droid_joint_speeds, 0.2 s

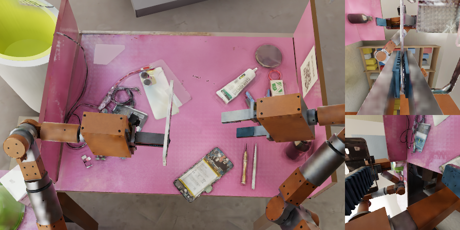R joints 138 -100 -57 -96 52 138 29, 421 -152 271, 5 89 -45, -2 -45 -89, 88. L joints -104 -115 93 -123 -70 103 -46, 371 7 304, -7 -100 0, -1 0 100, 3. Camera 73 -18 1166, 38 1 -92, 2 -100 0

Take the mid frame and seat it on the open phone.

[-0.11, -0.54, 0.18, 0.28, 0.24, -0.70, -0.11, 0.00, 0.00, 0.00, 0.00, 0.00, 0.00, 0.00, 0.00, 1.00]
